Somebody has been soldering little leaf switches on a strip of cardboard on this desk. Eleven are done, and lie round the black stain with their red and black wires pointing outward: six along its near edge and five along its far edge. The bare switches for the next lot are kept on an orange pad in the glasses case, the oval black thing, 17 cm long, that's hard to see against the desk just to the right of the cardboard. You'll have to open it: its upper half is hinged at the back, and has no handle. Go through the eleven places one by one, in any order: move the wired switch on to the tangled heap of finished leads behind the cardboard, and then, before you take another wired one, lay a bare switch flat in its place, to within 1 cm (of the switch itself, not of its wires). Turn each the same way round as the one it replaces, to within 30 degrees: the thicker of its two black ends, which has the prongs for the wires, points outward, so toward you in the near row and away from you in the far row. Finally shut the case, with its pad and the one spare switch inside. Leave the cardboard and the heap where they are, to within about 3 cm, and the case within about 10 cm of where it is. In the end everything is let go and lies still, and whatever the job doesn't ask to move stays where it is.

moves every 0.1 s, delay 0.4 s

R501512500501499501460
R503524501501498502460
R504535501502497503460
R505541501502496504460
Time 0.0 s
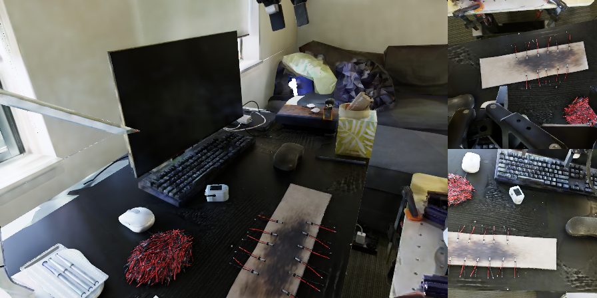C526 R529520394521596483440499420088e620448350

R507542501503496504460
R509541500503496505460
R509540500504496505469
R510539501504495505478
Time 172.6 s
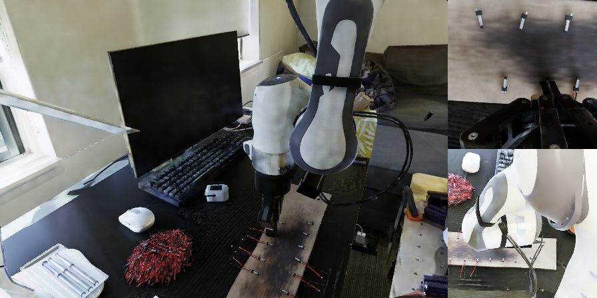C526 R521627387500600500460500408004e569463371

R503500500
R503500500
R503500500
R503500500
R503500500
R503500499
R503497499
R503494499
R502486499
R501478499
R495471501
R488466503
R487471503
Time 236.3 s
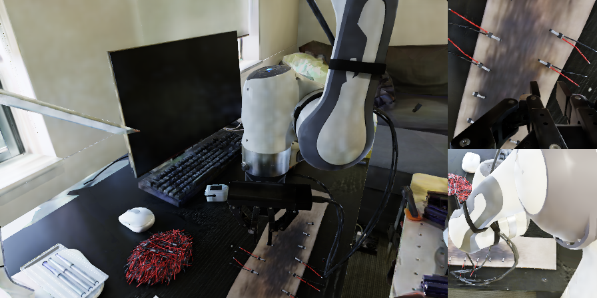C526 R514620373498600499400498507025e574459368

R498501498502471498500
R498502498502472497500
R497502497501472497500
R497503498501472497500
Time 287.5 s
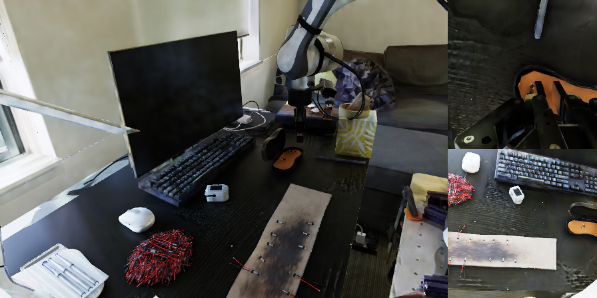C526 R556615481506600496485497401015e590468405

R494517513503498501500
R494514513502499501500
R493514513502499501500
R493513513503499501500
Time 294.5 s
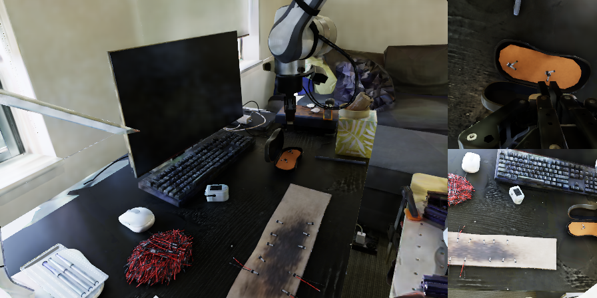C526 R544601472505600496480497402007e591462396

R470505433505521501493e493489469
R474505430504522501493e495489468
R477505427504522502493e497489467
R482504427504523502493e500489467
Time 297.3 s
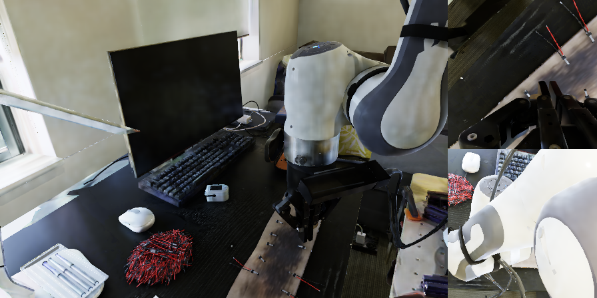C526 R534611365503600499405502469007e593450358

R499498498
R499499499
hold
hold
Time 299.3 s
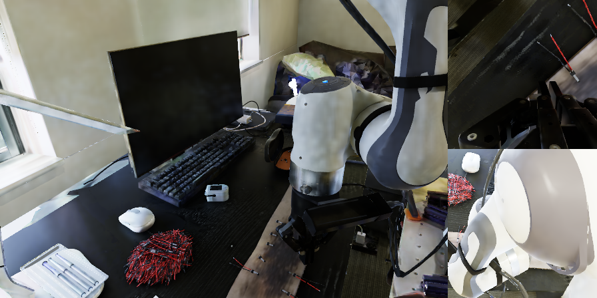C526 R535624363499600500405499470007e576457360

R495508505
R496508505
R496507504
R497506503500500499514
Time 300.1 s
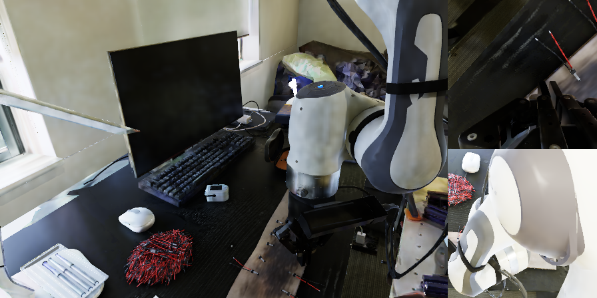C526 R534626364500600500404500471007e573459360

R501489500
R499482500
R496476499
R487477498500493499500
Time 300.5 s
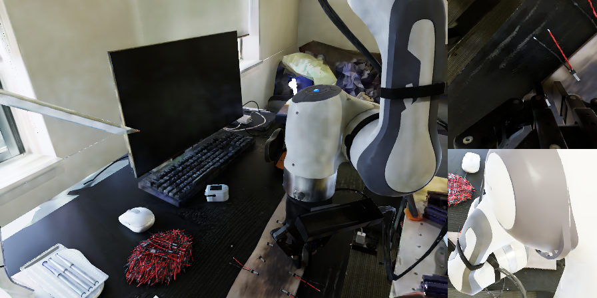C526 R533627364501600500404501470017e572459360

R479480497500486499500
R472485497500479499500
R470490498500476499500
R469492498500475498500
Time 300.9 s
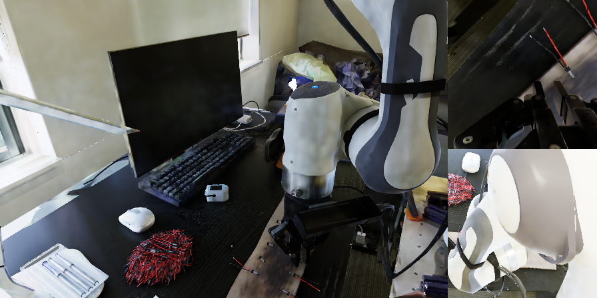C526 R531624364500600500405500469017e574458360

R468495498500475498500
R470498498500476497500
R473500498499478497500
R478501498499481497500
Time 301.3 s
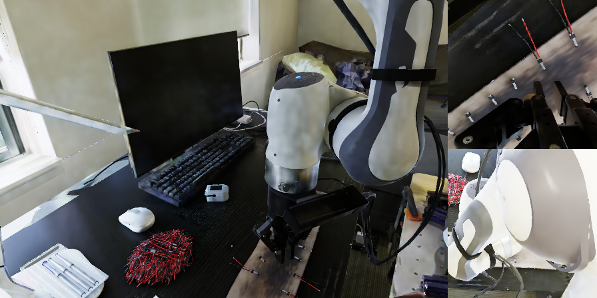C526 R521620363498600500413499451017e575457361

R486501499499487497500
R490500499500489497500
R492500498500490498500
R492499497500490498500
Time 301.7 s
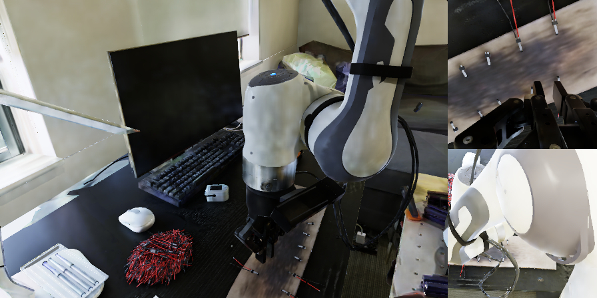C526 R512619362498600500425499433017e573459362

R492499498500490498500
R492499498500490497500
R492498499500491497500
R493498499499492497500
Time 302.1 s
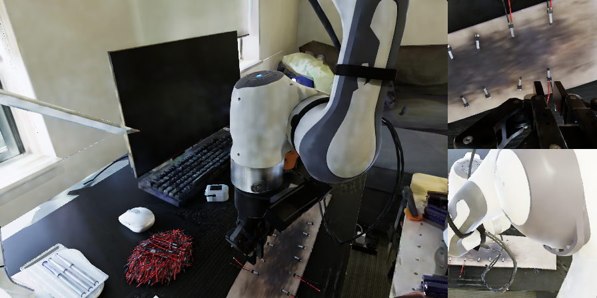C526 R508620362498600500431499427017e571460363

R496499499499494498500
R500499499499496498500
R502499499499497498500
R503499499500497498500
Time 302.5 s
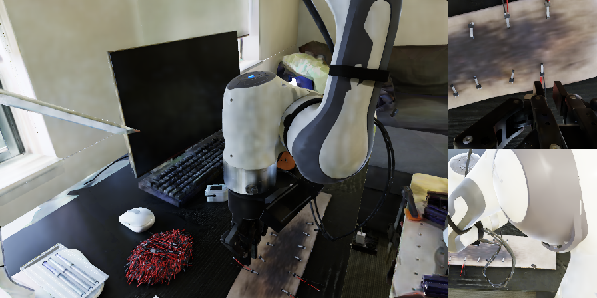C526 R505620362499600501437500422017e570461363

R502498499500497498500
R502498499
R501498500
R501498500
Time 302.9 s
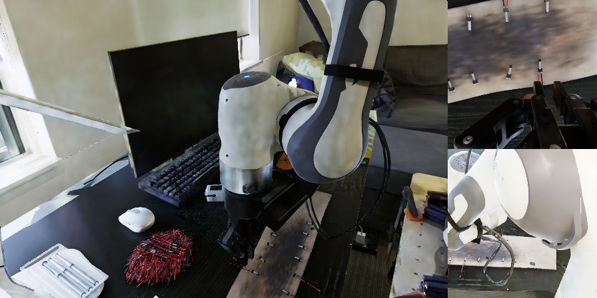C526 R505620362499600500439499421017e570461364

hold
hold
hold
hold
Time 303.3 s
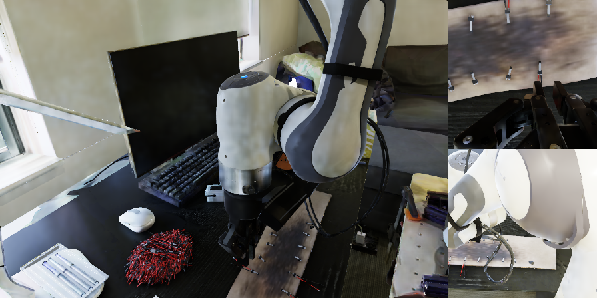C526 R505620362500600500440500420017e570461364

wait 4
R507505498500500500513
R514511495500499500513
R514516495500499500496
R511518496500499500488
R505519498500501502486
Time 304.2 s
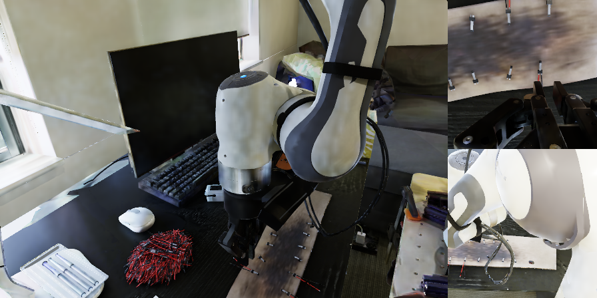C526 R505620362500600500440500420020e570461364

R500519499500501502495
R499518499499502503500
R498515498499502503500
R497513499500502503500
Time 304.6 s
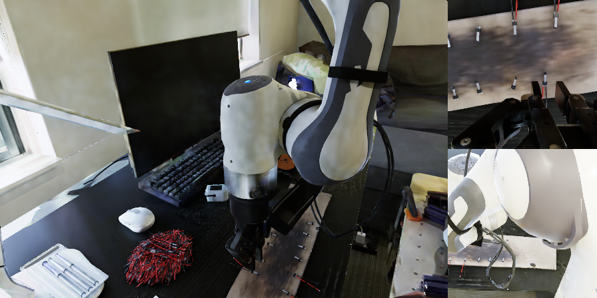C526 R509622361503600501442502418016e569462364

R497511499500502502500
R496509499500502502500
R496508498500502503500
R495508499500502503500
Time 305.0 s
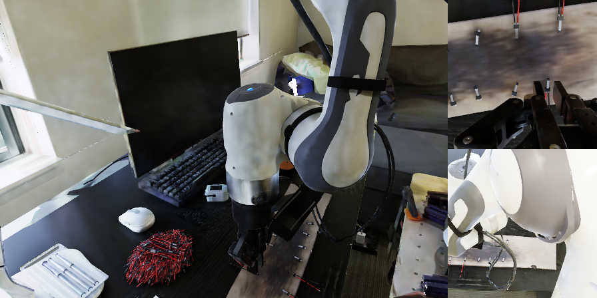C526 R509625361503600500443502418017e567463364

R495508499500502503500
R497508499
R498506499
R499503499500501500483
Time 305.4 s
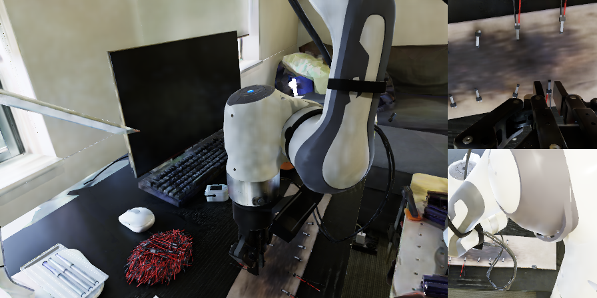C526 R509625361502600500442502418017e566463364

R498500500500500500483
R498500500500500500486
R499500500500500500495
hold
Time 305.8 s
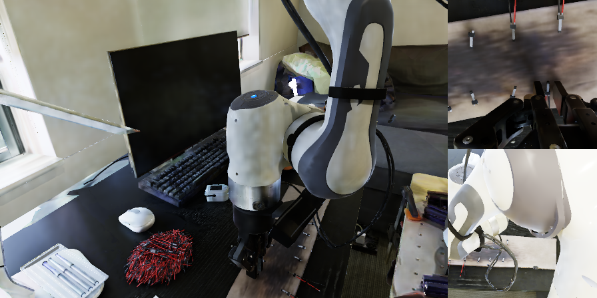C526 R509627361501600500441501419014e565465364

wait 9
R500497500
R500494500
R500486500
R501478500
R499472502
R497467504
R500472505
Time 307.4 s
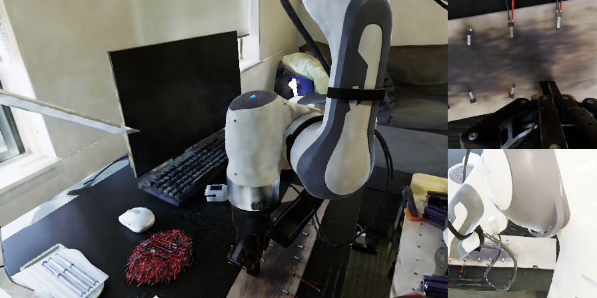C526 R508627361500600500441500419004e565464364

R503479504
R506486502
R508491501
R508493501499499497496
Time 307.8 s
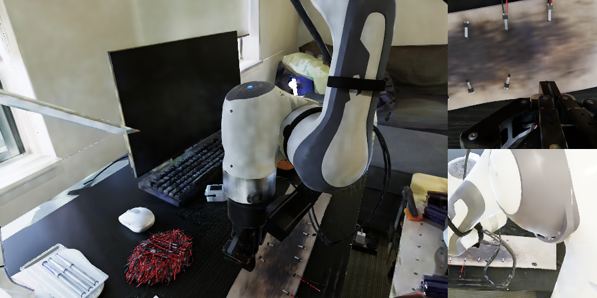C526 R505621361499600500440500420004e568462364

R507493501
R505494502
R504496501
R504498500
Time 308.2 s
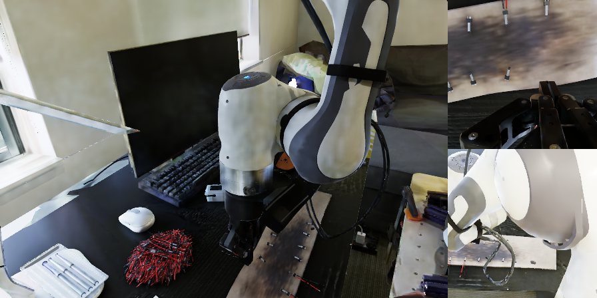C526 R505620361500600500440500420004e570461364

R503500499
hold
hold
hold
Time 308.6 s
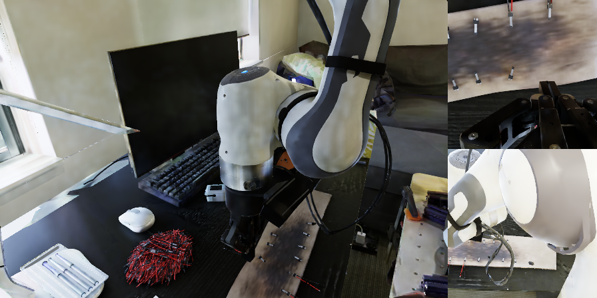C526 R506618361501600500441501419004e572460364

hold
hold
hold
hold
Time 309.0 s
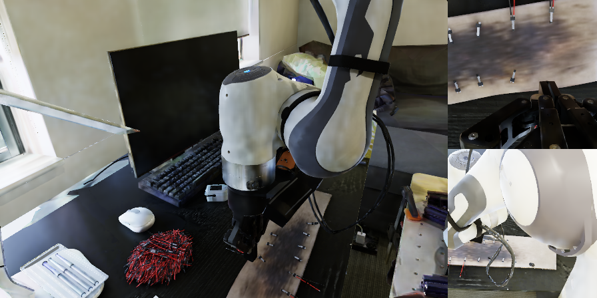C526 R507618361501600500441501419004e572460364

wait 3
R486498503500498501496
R474496506500496502496
R463494509501494502496
R457494511501493501496
R455497512501493500496
R455499512501492499496
R455504511500492499496
R455507511500492499496
R454510511500492499496
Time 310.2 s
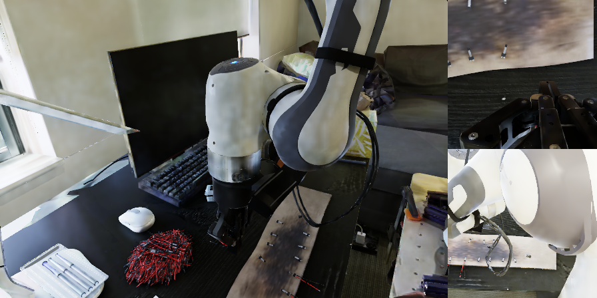C526 R496614364497600501445500416004e571460364

R454511511501492499496
R453512511501492499496
R453513512501492500496
R455516512501492500496
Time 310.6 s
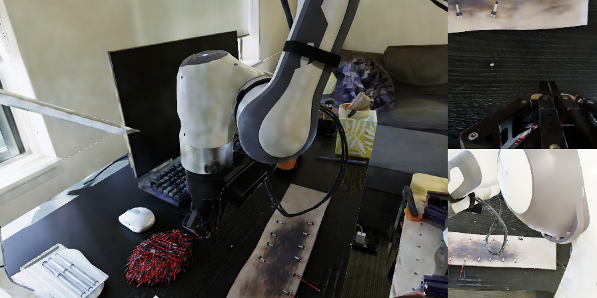C526 R484612367496600502451499413004e567463366

R459519512502492499496
R466520511502493499496
R476521509502495499496
R485520507501497498496
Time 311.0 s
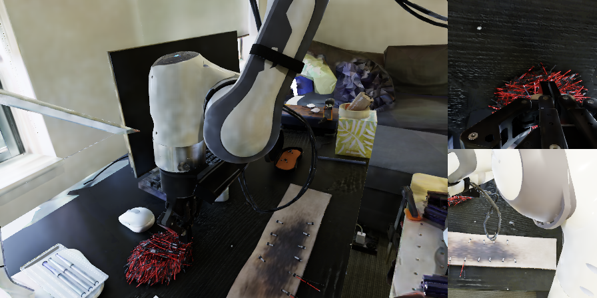C526 R472612369494600501457499410004e561468368

R492518506501497498496
R495515506502498498496
R496512506502498498522
R497510506502498499522
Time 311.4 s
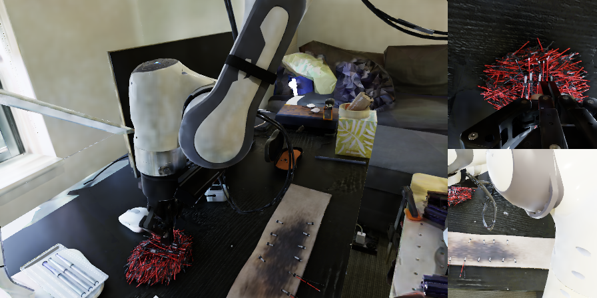C526 R465616371493600501461498408004e557473370

R497509506502498499520
R497508505502498499511
R497508505
R497508505
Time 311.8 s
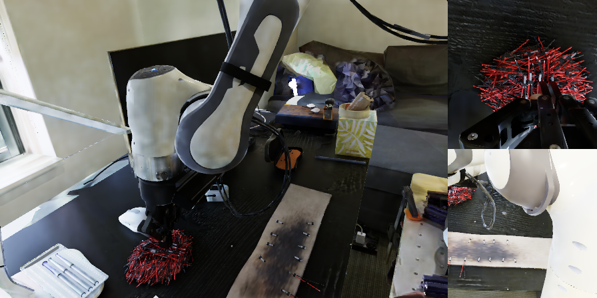C526 R464617371494600501461498408015e555474370

R498508505
R498506504
R499504503
hold
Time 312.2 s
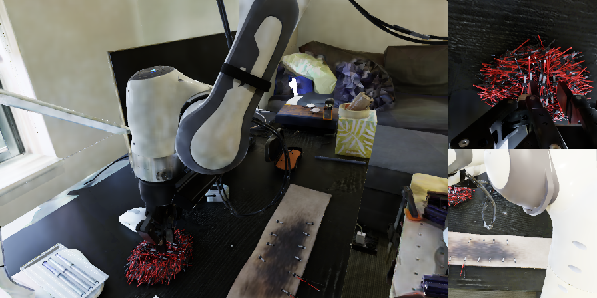C526 R464618371494600501462499407026e555475370

hold
R501498500
R501498499
R501498499
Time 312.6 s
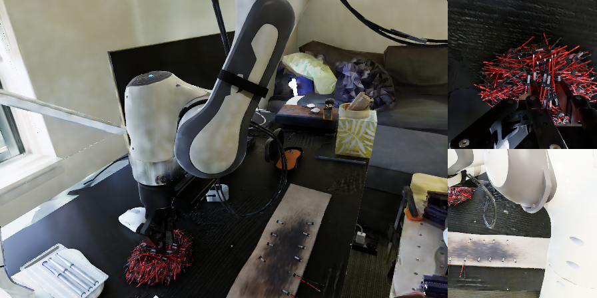C526 R463620372495600502463500407026e553476371

R501494499
R501489499
R501482499
R502475499
R503478498
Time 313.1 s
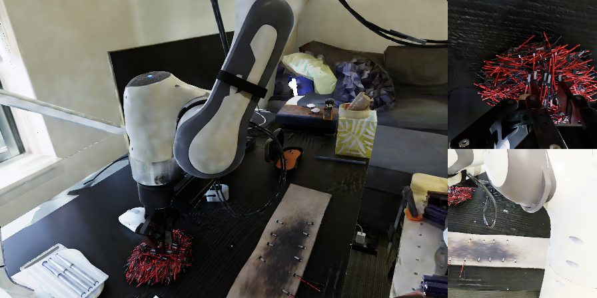C526 R463620372495600502463500407026e554476371

R504483497
R505490495
R506495495
R506497495
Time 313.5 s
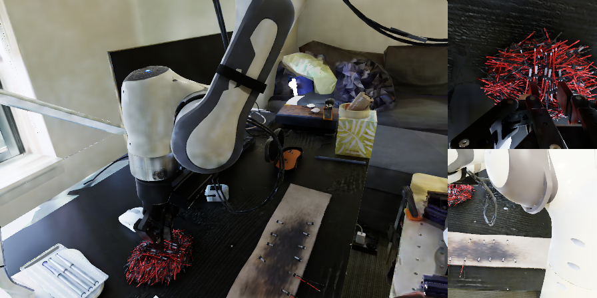C526 R462616373495600503463501407026e554475371

R506498496
R505498498
R503498499
hold
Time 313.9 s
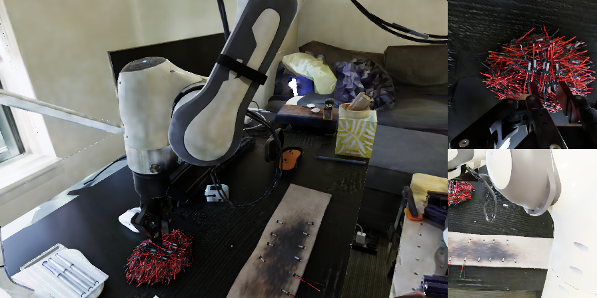C526 R462614373495600504463501407026e556474370

hold
hold
R498501500
R498501500
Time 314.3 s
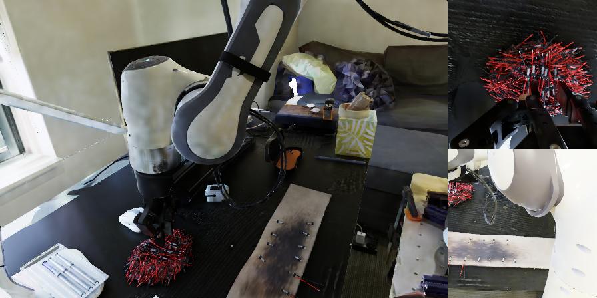C526 R464613372495600503462501408026e557473370

R498501500
R498501500
R498501500
R498501500
R502499516500502500500e502500504
R515495557501506498500e510494515
R540488613502512497500e524487529
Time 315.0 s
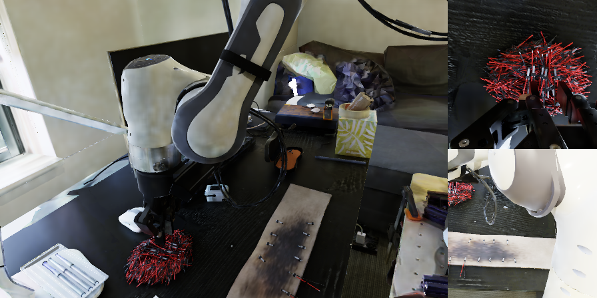C526 R464613372495600502462500407026e557473371

R538488602502510497500e523487526
R569481634502515495500e537480532
R555484588501510495500e528483519
R587478612500515494500e541478521
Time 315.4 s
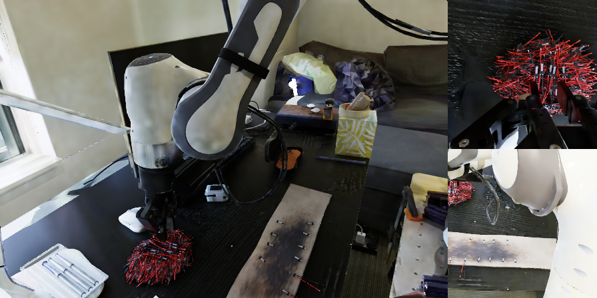C526 R466613383496600502458500409026e559472374

R567482575500511495500e531482511
R602477599499516495500e544478514
R577482567499512496500e533483508
R608478580498516496500e544480508
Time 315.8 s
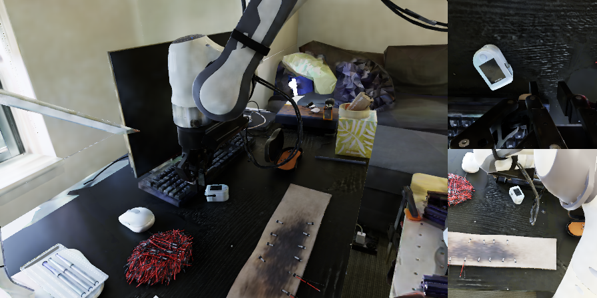C526 R483609420499600504446503416026e568468383

R626476578497518497500e550479505
R600480555497514498500e539483501
R596480543497513499500e537484498
R567485522497509499500e526488494
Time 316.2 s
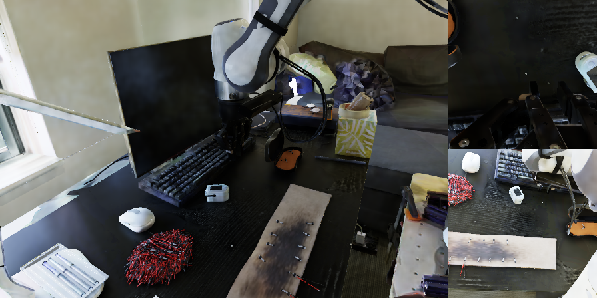C526 R509604448503600503434504425026e579463389

R539489507498505499500e516491493
R518493499
R505495495
R501496494
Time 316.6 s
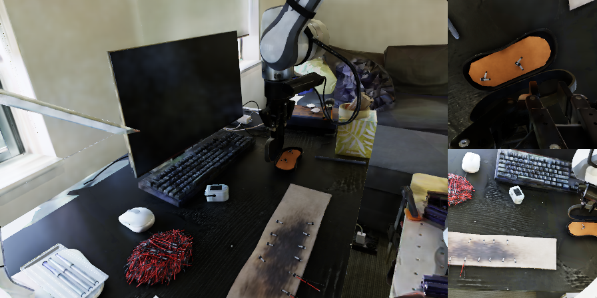C526 R541599467504600500424503436026e589460391

R500497496
R500496497
R500497497
R500497498
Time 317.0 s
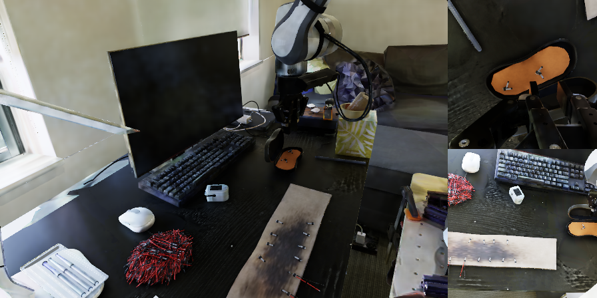C526 R546599468504600499423503437026e592458390

hold
hold
hold
R502501501
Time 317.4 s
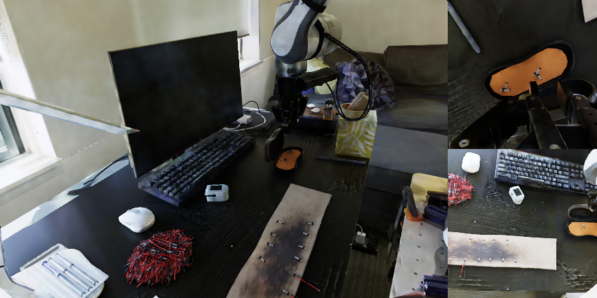C526 R545598467505600499423503436026e592458390

hold
hold
hold
hold
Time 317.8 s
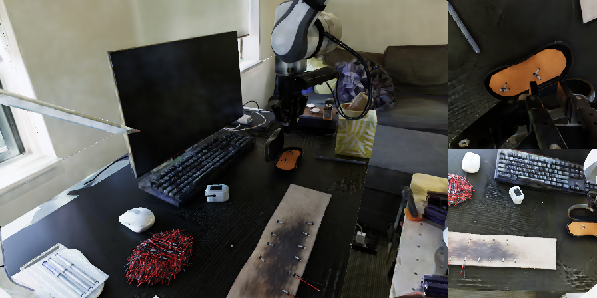C526 R545597466505600499423503436026e592458389

hold
hold
hold
hold
